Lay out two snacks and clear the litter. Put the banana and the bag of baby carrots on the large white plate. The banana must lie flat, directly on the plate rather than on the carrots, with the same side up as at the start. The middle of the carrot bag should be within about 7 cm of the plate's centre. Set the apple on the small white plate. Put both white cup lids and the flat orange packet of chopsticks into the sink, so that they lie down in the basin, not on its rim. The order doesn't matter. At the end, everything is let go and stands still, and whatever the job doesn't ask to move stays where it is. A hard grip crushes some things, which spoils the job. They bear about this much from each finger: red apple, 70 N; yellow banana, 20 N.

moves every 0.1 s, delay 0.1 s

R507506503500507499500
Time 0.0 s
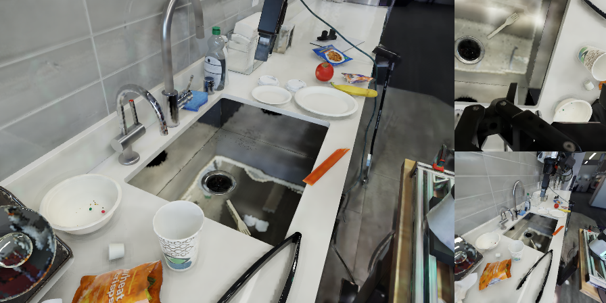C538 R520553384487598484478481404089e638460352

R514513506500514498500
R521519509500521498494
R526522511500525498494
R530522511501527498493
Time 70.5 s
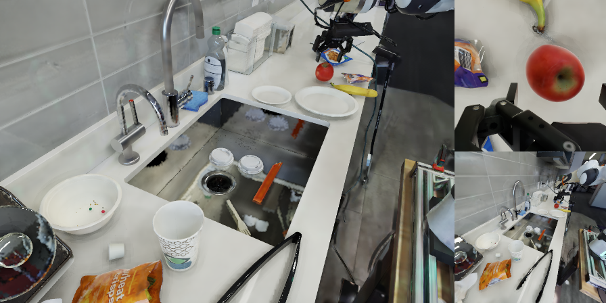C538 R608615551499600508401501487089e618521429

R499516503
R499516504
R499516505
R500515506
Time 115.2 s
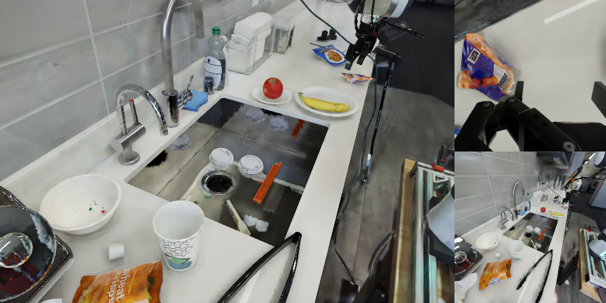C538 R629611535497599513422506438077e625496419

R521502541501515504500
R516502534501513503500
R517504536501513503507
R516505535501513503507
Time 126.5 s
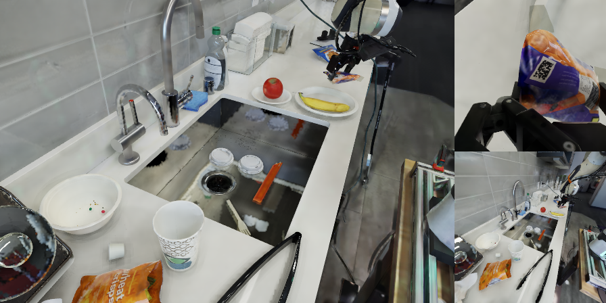C538 R608615515496597523416509447081e616484407

R485501477503501498490
R486506479503501498490
R491511487503501499490
R496512497502502499490
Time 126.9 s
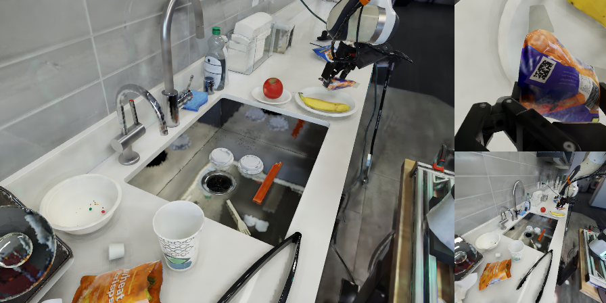C538 R603618506497597524417510445081e613482403

R501510504502503500490
R502510510502503500490
R501510513502503500490
R500508514502503501490
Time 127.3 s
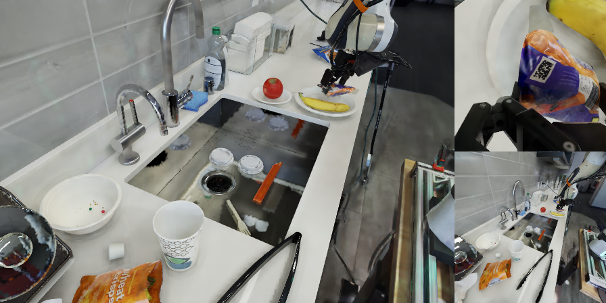C538 R602622503498597524418511445081e612482404

R499508514502503501490
R499507515503503501490
R499507516503503501490
R499508516502503501490
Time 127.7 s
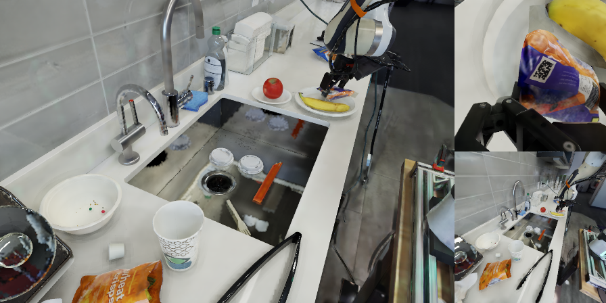C538 R602625502498597524418512445081e612484405

R499508515502504502490
R499505516502504502490
R499502517502503502490
R499500517502503502490
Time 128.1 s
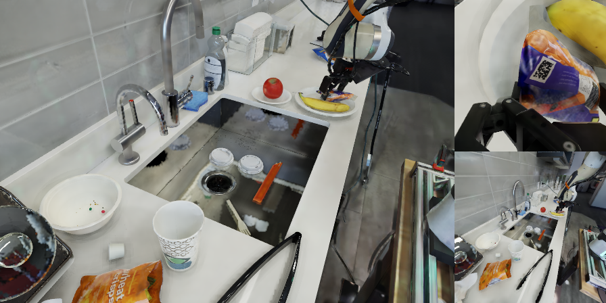C538 R603627502498597524417512445081e612485406

R499499518502503501490
R499498518502503501490
R498498518502503501490
R499499516502503501514
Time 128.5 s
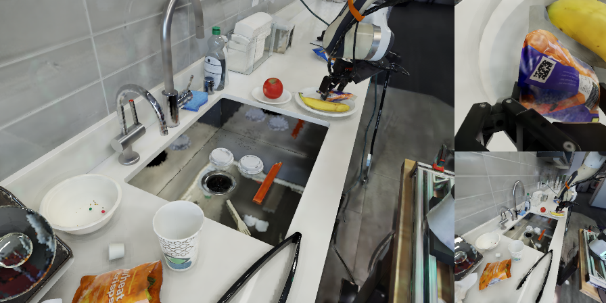C538 R602627503498597524417512445081e612485407

R500501511501502501508
R501502506500501500508
R500502502
hold
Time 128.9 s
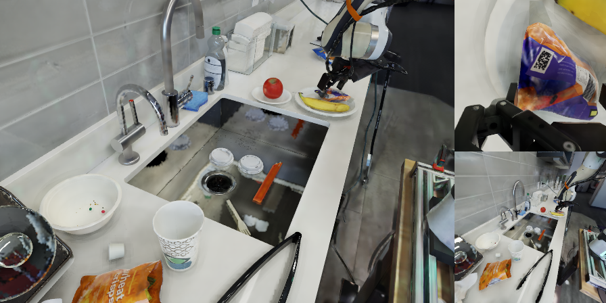C538 R602627507498597526416512447089e612487408

R499500497
R499499497
R499499497
R499499497
R499499497
R499499497
R499499497
R500499498
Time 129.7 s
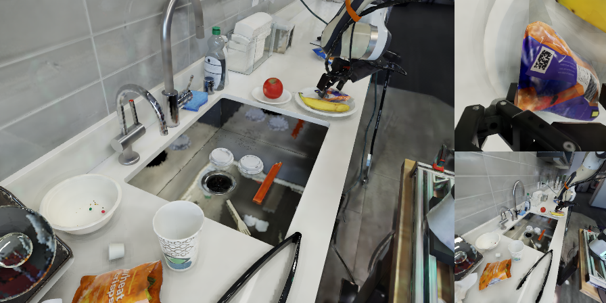C538 R602628507498597526416512447089e612487408

R501498498
R501498498
R501498499
R501498499
R501498499
R501498499
R501498499
R501498499
R501499499
R501500498
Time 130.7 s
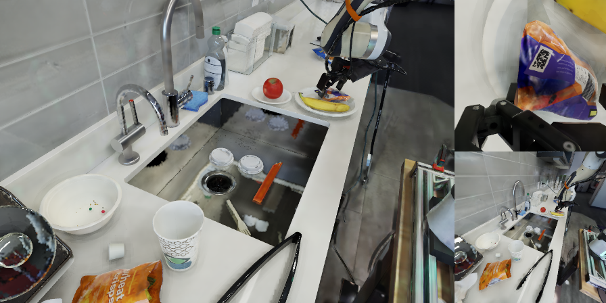C538 R602627506498597525416512447089e612487408

R501500498
hold
hold
hold
hold
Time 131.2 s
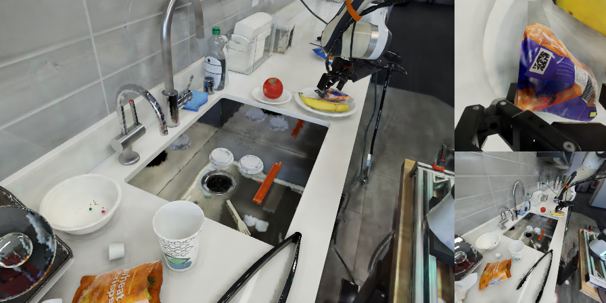C538 R602627506498597525416512447089e612486408

hold
R500488501
R500477501
R500456500
R499440498
R499435497
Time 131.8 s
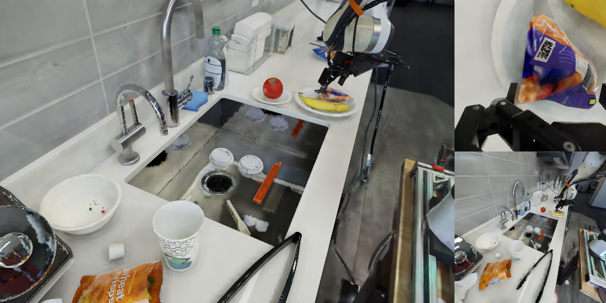C538 R602621507498597526416513447089e612483404

R499436495
R499449494
R499461494
R499474495
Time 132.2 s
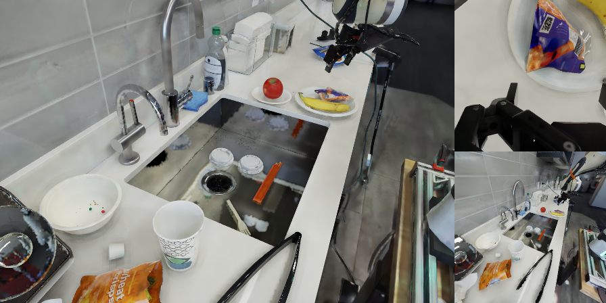C538 R602602507498597526416512447089e615475395

R499483497
R499489499
R499492500
R499495501
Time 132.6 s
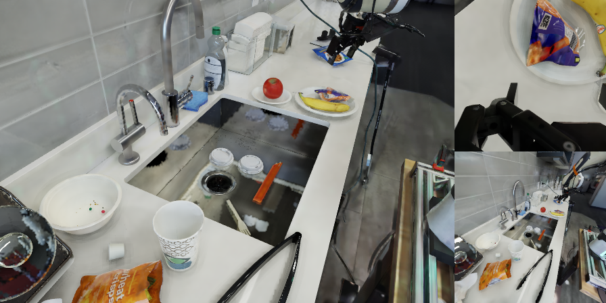C538 R602596506498597525416512447089e617472391

R499497501
R499498501
R499499501
R499499502
R498499502
R498499502
R499499502
R499499502
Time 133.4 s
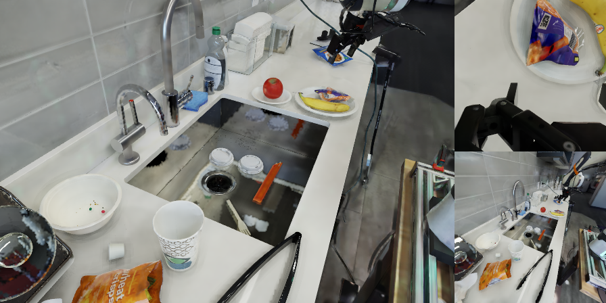C538 R602595506498597525416512447089e617472390

R500499502
R500499502
R500499502
R500499502
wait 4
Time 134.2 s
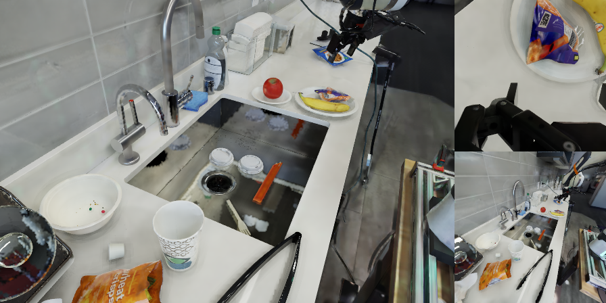C538 R602594506498597525416512447089e617471390

hold
hold
hold
hold
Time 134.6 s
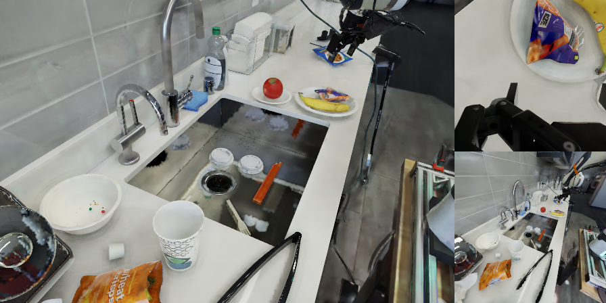C538 R602594506498597525416512447089e617471390

hold
hold
hold
hold
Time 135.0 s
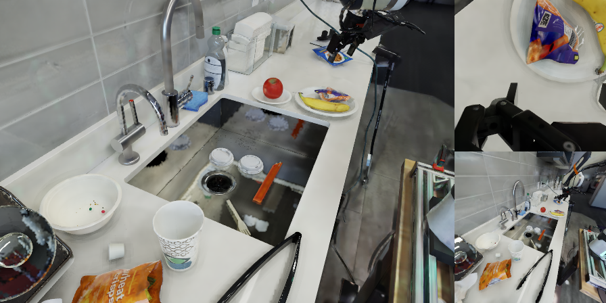C538 R602594506498597525416512447089e617471390

hold
hold
hold
hold
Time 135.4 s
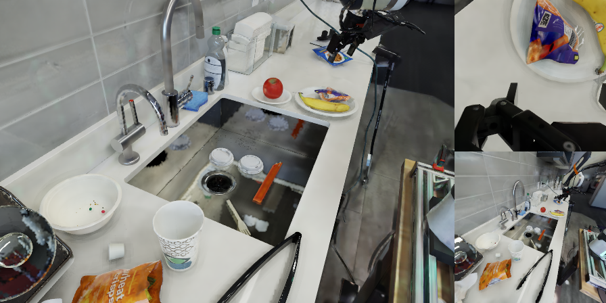C538 R602594506498597525416512447089e617471390

done
